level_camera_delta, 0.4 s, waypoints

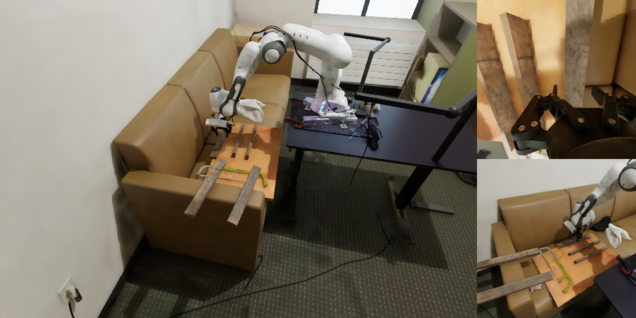R -108 1096 1408, 7 100 -1, -96 7 28, 70. Camera 1197, 0 68 73, 100 0 0

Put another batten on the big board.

R497538498500500501499
